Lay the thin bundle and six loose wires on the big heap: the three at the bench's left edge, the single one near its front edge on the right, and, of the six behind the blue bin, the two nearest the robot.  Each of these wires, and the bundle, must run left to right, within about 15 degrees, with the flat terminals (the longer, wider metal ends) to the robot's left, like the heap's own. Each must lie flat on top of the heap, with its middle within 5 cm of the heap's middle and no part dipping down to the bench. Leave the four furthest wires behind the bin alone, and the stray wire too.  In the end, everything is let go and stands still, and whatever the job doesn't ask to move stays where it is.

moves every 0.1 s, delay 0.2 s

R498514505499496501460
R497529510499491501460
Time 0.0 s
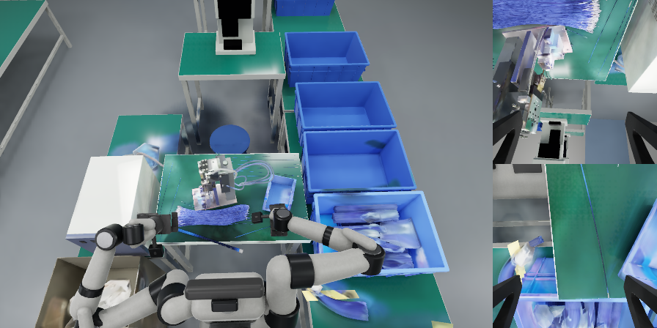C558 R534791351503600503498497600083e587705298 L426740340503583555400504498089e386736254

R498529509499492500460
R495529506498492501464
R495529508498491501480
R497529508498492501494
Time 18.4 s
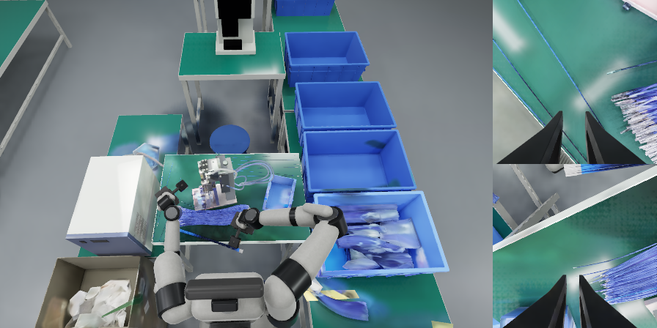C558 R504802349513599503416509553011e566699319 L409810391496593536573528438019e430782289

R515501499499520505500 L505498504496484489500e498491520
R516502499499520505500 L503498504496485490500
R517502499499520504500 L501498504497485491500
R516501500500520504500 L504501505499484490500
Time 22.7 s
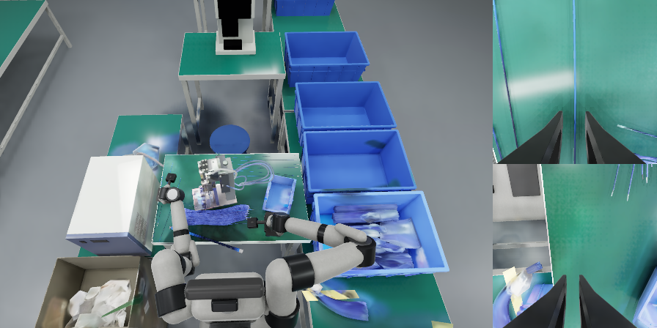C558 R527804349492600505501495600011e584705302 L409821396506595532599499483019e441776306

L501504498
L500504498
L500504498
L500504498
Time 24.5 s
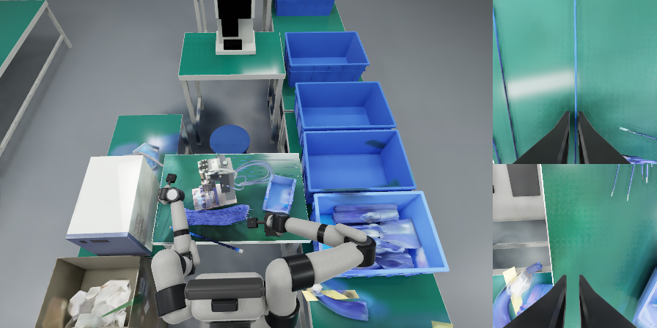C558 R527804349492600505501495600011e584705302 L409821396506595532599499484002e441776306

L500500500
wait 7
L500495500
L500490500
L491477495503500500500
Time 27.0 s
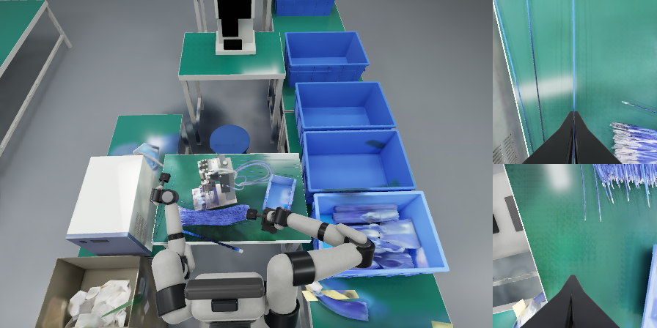C558 R519805358472595512529497596000e586713303 L405812394508593536599498483001e437777303

R486508513503514512500
R486506514503515512500
R486506514504515512500
R485506514505515512500
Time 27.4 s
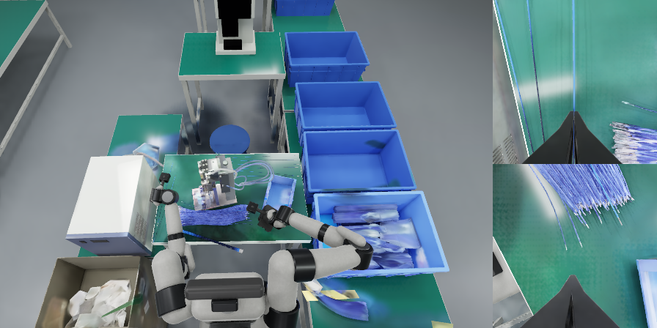C558 R515807364461589524549498587000e586720303 L405812394508593536599498483001e437777303

R485507514505515511500
R485506515506515511500
R484505516506515511500
R485506515506515510500
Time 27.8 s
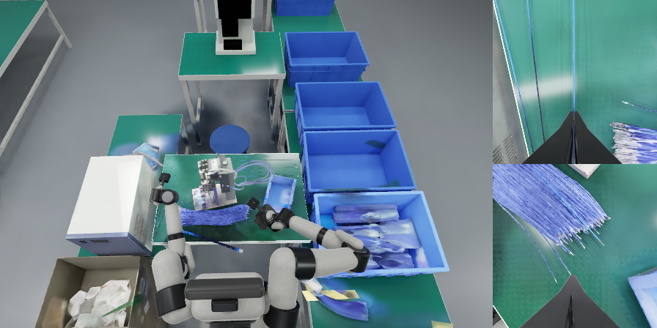C558 R510808370455580540567501574000e586728302 L405812394508593536599498483000e437777303

R486505516507515510500
R486505516507516510500
R487505517507516509500e487567475
R487505518507516509500e469604449
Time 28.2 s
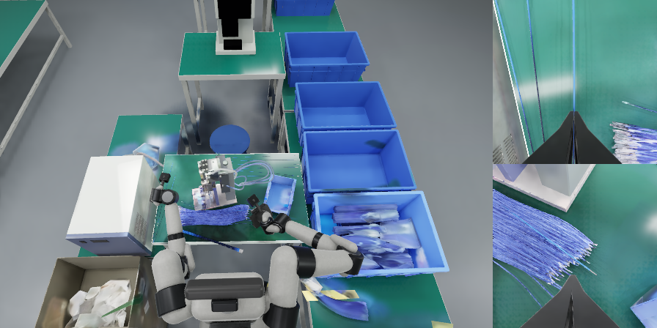C558 R506810376455570556580503560000e582741299 L405812393508593536599498483000e437777303

R486509512507517510500e453604443
R485520504504518512500e441587449
R484517506503517512500
R487505518505516510500
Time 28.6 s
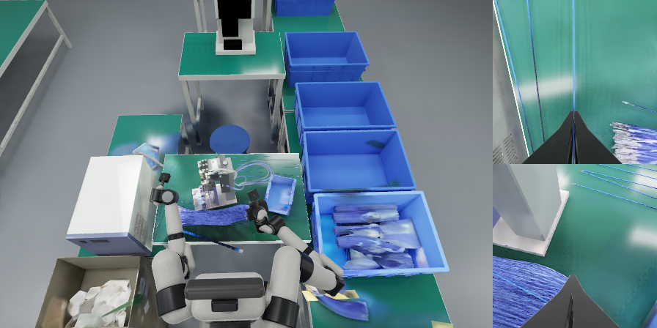C558 R503811384464558573591507540000e570767287 L405812393508593536599498483001e437777303

R496497528507518509500e441533487
R498499532507518508500e440526495
R496504533506517507500
R497502525504511505500
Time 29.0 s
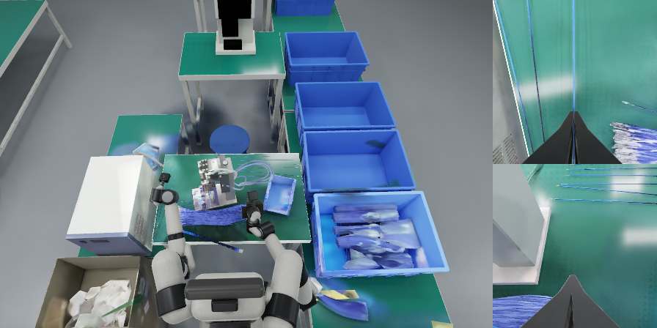C558 R501812393476549584597515519000e551782280 L405812393508593536599498483001e437777303

R501498527503505499500
R505499534502502494500e474500522
R506500542502502493500e470498528
R498495527
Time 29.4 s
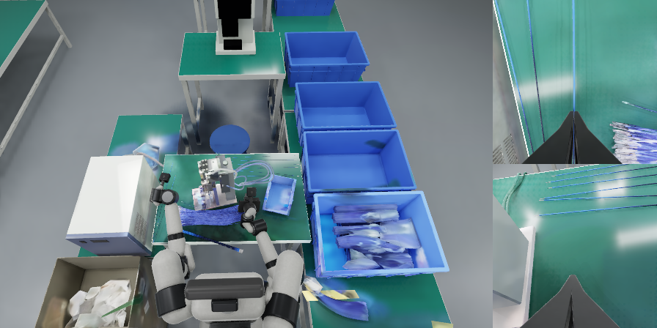C558 R502816404486547587599513509000e538785283 L405812393508593536599498483001e437777303

R495495527501497496500
R499498532501495493500e488492527
R499499535501494492500e485490529
R497493527501496495500
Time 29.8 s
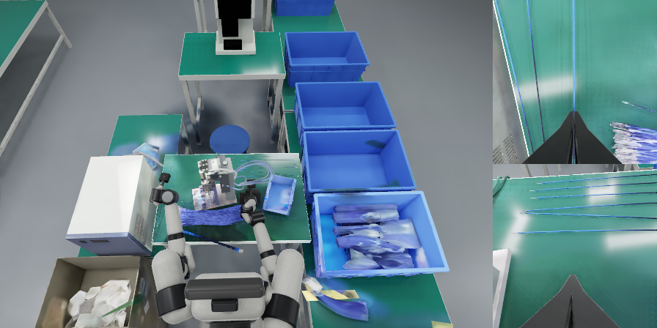C558 R503818416488548587599504511000e531783293 L405812393508593536599498483001e437777303

R493493522501496498500
R492496518501496499500
R493497516501496499500e489494513
R493494515502496500500e488495510
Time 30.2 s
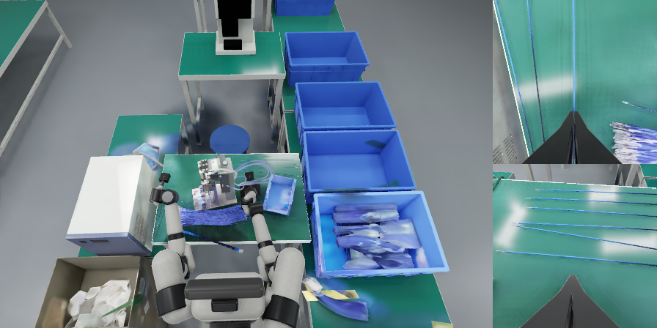C558 R502818423486549586599501516000e528781300 L405812393508593536599498483001e437777303

R492494513502497501500
R493496510
R496496509501498499500
R496495510
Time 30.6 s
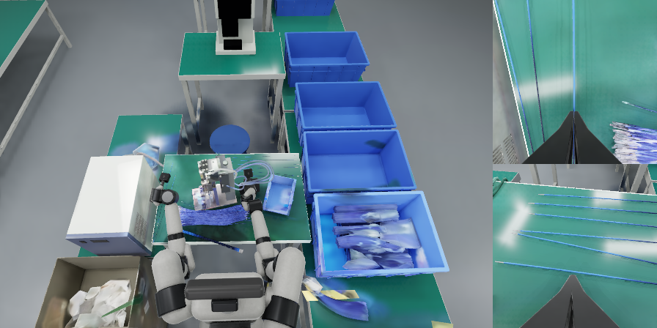C558 R500818426483548586598501519000e526779303 L405812393508593536599498483001e437777303

R495495510
R495494509501498500500
R495494507
R497494505e494499502
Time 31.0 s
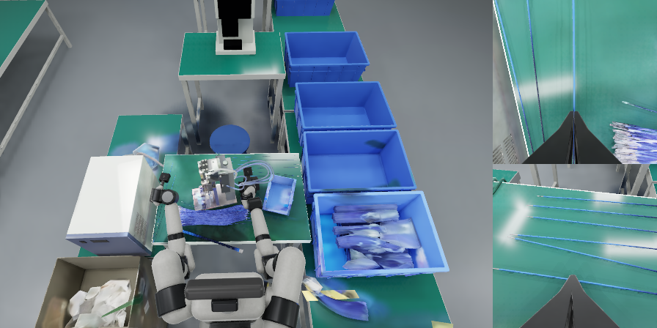C558 R500818429482548586598500520000e525778305 L405812393508593536599498483001e437777303

R497496503e494500500
R496497502
R496499501
R496499500
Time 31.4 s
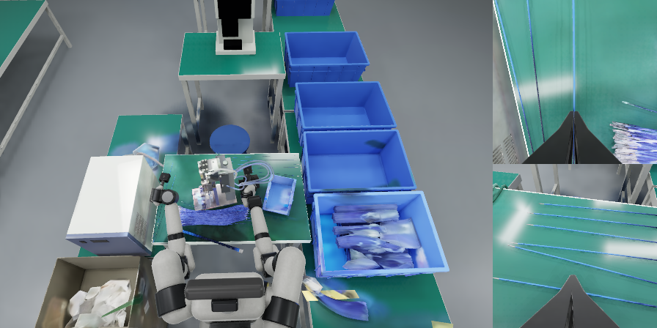C558 R500817430482548586598499520000e524777306 L405812393508593536599498483001e437777303

R496498501
R498500500
hold
hold
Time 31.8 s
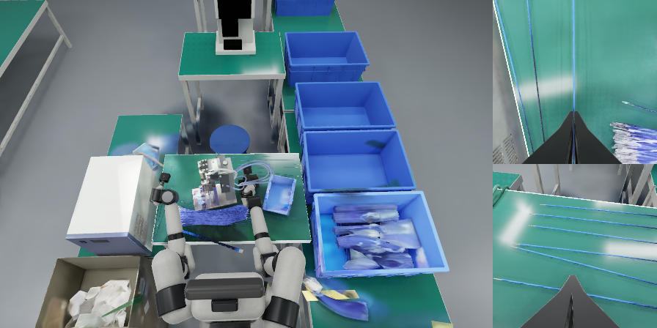C558 R499817430482547586598500521000e524777307 L405812393508593536599498483001e437777303

hold
R494500504499495500500
R489500507498491500500
R488500509498489499500
R490495512499489498500
R496503507496493497500
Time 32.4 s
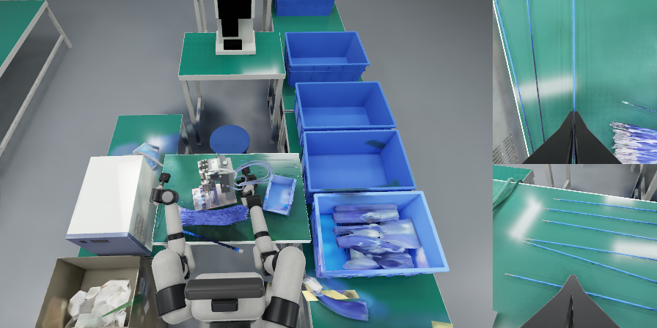C558 R494818431472549582595502531000e525775309 L405812393508593536599498483001e437777303

R501510501493498496500
R502511498494500497500
R502509497497500498500
R502512496
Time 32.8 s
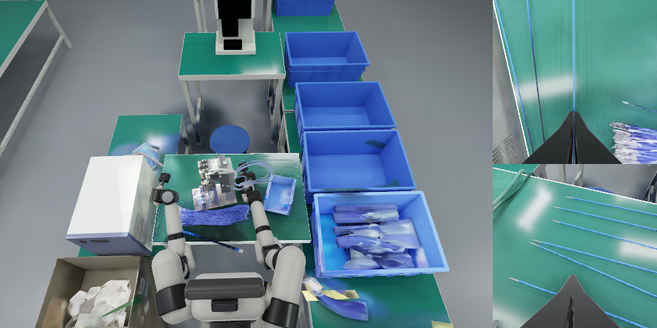C558 R493820433469555578593501537000e526772313 L405812393508593536599498483001e437777303

R503513495498501498500
R507511494497504499500
R511511491497507499500
R513511489497509500500
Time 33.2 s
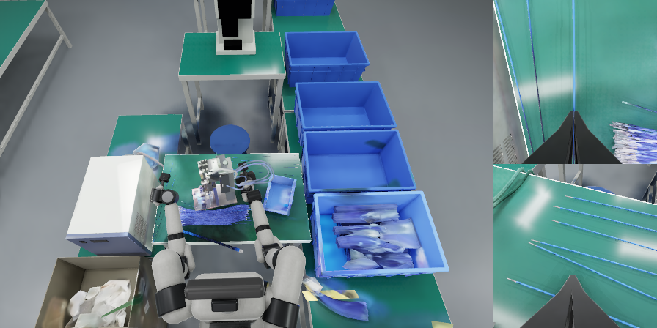C558 R493820433470555578593499536000e525772313 L405812393508593536599498483001e437777303

R514510490498509500500
R516510490497510500500
R517510490497510500500
R517510490497510500500
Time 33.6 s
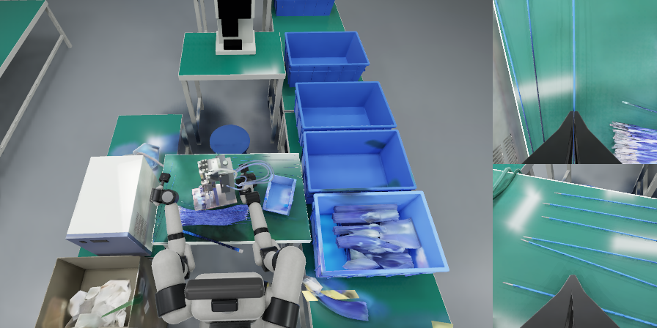C558 R496820431478554581597500526000e523774310 L405812393508593536599498483001e437777303

R516510490497510500500
R517510489497510500500
R517510489497510500500
R517510489497510500500
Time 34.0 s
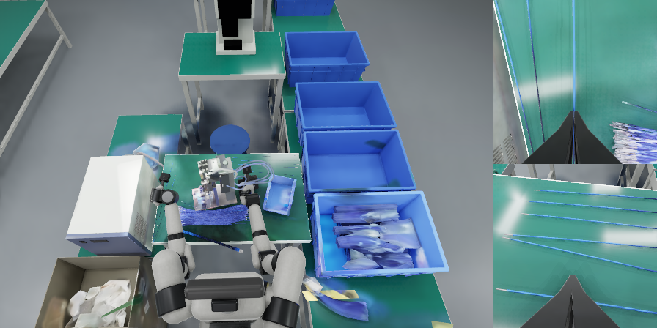C558 R501820429488555583599500515000e521776308 L405812393508593536599498483001e437777303

R517510490497510500500e484505491
R517510489497510500500e481504491
R515511488497510499500
R513510489497509500500
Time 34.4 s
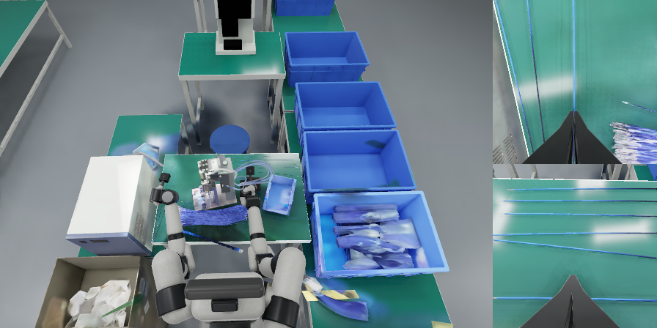C558 R506820428498555584600501502000e517777305 L405812393508593536599498483001e437777303

R516510489497509500500
R518510489498510499500e481500493
R518510488498511499500e478499494
R506503491500505500500
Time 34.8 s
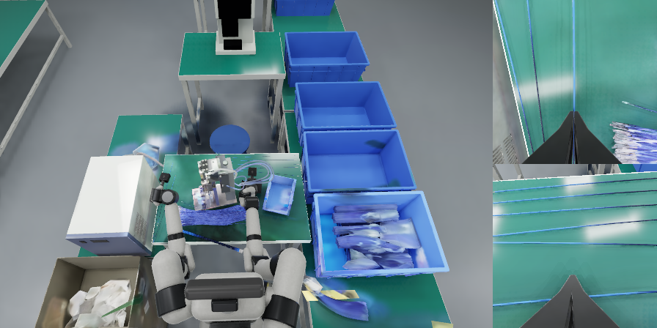C558 R511820426509554583599500490000e512778303 L405812393508593536599498483001e437777303

R498494495503500499500
R491490498505494499500
R486489500506489498500e500506488
R486492503505488499500e502504492
